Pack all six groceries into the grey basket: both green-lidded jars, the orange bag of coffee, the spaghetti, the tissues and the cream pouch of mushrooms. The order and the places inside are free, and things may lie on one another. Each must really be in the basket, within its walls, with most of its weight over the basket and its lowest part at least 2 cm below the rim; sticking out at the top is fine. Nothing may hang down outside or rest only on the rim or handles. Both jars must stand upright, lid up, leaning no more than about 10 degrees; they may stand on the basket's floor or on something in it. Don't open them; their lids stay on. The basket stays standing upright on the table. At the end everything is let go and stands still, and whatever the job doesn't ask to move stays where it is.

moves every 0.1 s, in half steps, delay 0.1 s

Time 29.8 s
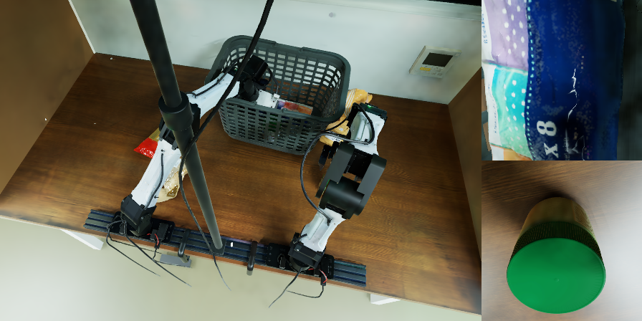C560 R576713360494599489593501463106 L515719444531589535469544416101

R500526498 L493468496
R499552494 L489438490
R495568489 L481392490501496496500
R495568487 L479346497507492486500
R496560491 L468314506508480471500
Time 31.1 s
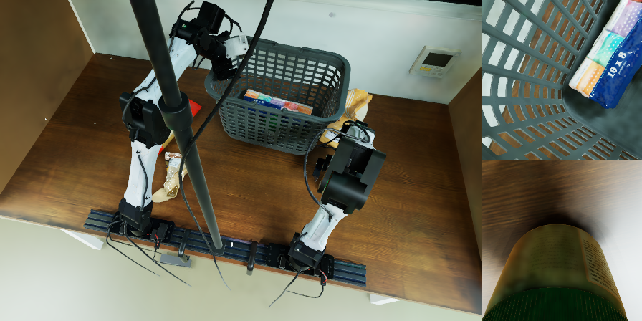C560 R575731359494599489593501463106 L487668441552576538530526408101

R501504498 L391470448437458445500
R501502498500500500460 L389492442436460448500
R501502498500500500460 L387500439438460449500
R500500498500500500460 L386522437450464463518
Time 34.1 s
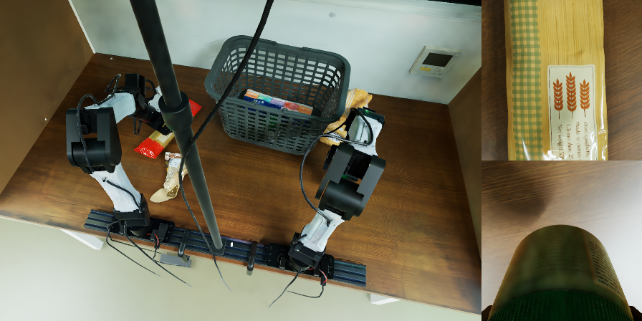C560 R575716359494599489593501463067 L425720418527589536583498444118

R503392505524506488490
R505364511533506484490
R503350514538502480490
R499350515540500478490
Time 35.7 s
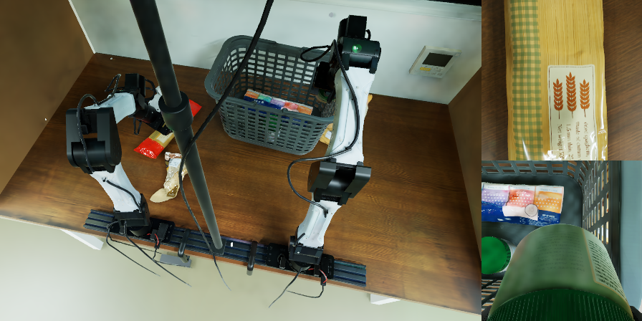C560 R557661401504591542597507477067 L425720418527589536583498444118

R466648574464516511490
R472656562461516507490
R480660536458510504490
R485664516455504503490
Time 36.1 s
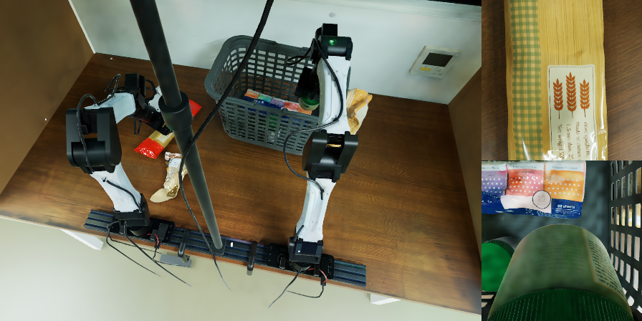C560 R552684411500598522596506471067 L425720418527589536583498444118

R489658488453492501490
R491656471453482501490
R490644467457474502490
R490632465460472504490
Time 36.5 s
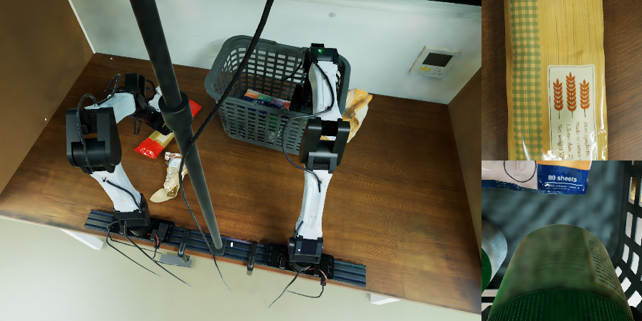C560 R552703408499600503596502474067 L425720418527589536583498444118

R490616474472478503490
R491608481480484503490
R492592485486490503490
R490580486486494503490
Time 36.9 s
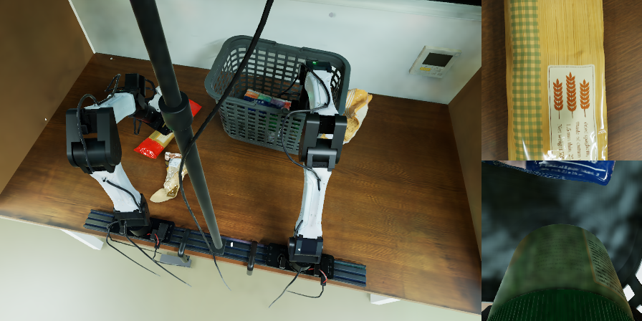C560 R551718406498600493599501484067 L425720418527589536583498444118

R492562485488496501490
R492550485488498501490
R492544485488498501490
R492540485488498503490
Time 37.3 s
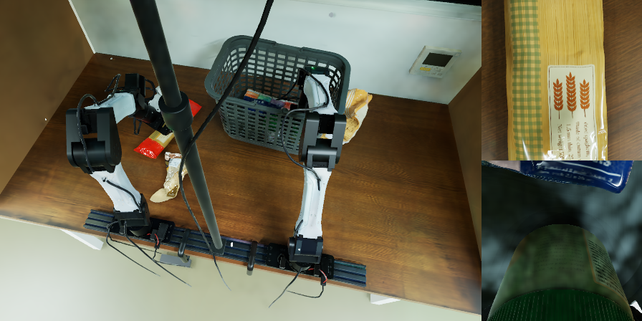C560 R551720405498600492599501484067 L425720418527589536583498444118

R492540485488498503490
R493540487490498500490
R493534489490500500490
R494522493494500501490
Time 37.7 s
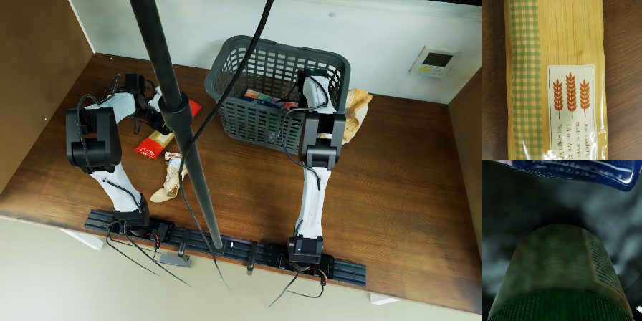C560 R551724404498599488599500485067 L425720418527589536583498444118

R495508497
R495508497
R495508497
R497508497
R497508497
R497508497
R497506497
R497506497
R497506497
R497506497
R497506497498500500518
R497506497498500500518
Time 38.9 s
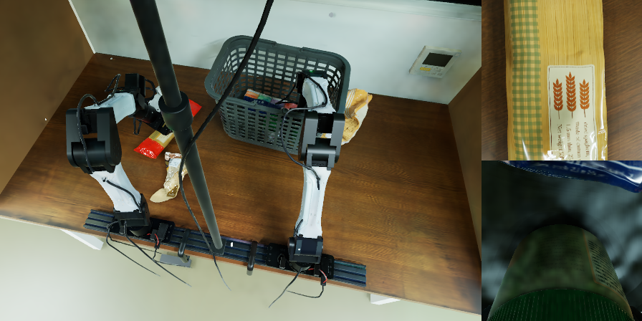C560 R551725404498599488599500485069 L425720418527589536583498444118

R497506497498500500516
hold
R505492503
R505492505
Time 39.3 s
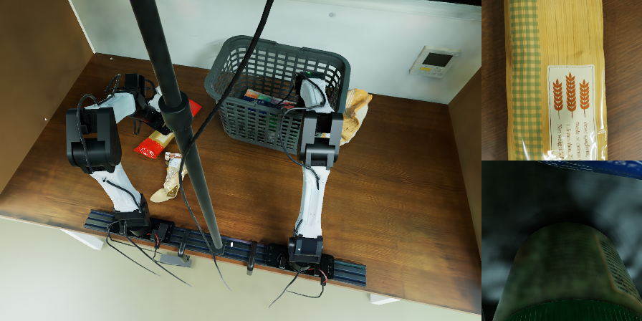C560 R550726403498599486599500486085 L425720418527589536583498444118

R505462505 L504528507
R505432505 L510556514
R504392526518506500500 L512582516
R505372546533514498500 L514602509492500500500
R505354554547514497500 L515596504490500500500
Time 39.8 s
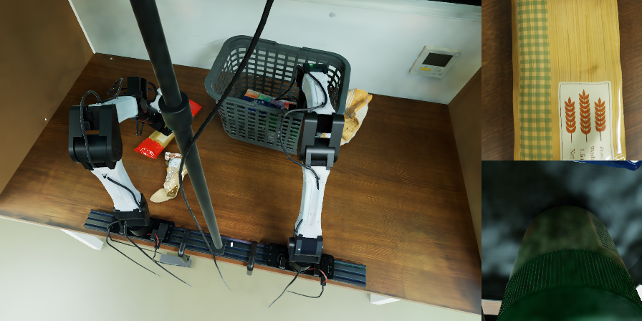C560 R550715405498599490599501485085 L426728422527587540582501443118

R503336557555514497500 L513582503490498500500
R507320548560500492500 L509564502492498500500
R510304543565490486500 L508554500492498502500
R526302531563478481500 L505540497492498502500
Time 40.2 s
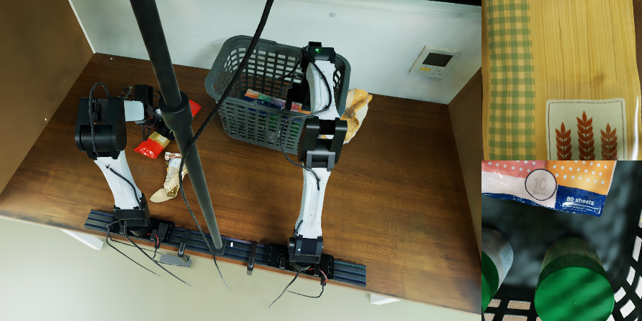C560 R550698414499599512598503482085 L427736424528588539582500443118

R537306526562470475500 L503532495492498502500
R573328513557478480500 L501526496494496501500
R603348502550488486500 L499526496494496501500
R638384485541508507500 L501526496494496501500
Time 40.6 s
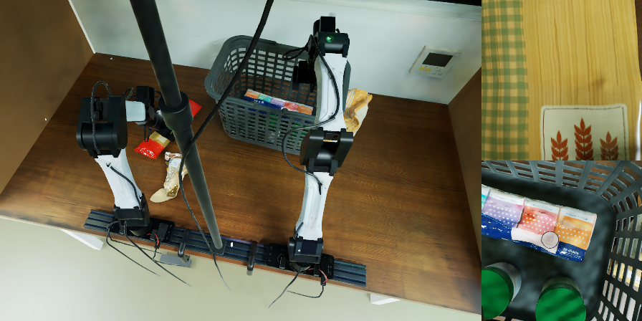C560 R559672420504591542600499494085 L428737424528588539582499443118

R643412478537518524500 L501526494492498502500
R636452473530524540500 L501520494495498503460
R626468476528526549500 L500510498497498503460
R612500477521524555534 L498504500499498502460
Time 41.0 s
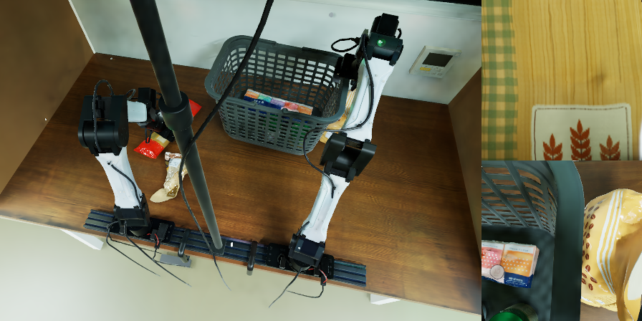C560 R587665416499584554596515478085 L428740423526589537583499444081

R604528487517522555534 L502504500498500500460
R585570502506508542515 L502504500498500500460
R566596509498496527500 L500502500500500500460
R533600517494480508500 L500476500500500500460
